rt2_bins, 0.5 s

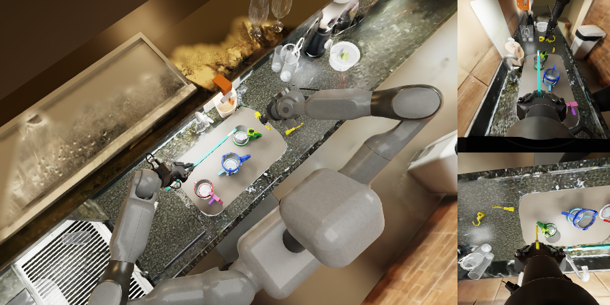R 425 -284 183, 32 0 -95, -1 100 0, 12. L 438 86 180, 6 -64 -77, -100 -9 0, 12. Camera 132 133 1272, 23 -18 -96, -62 -79 0

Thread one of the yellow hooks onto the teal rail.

0 123 141 135 128 127 133 255 121 118 138 128 128 128 255
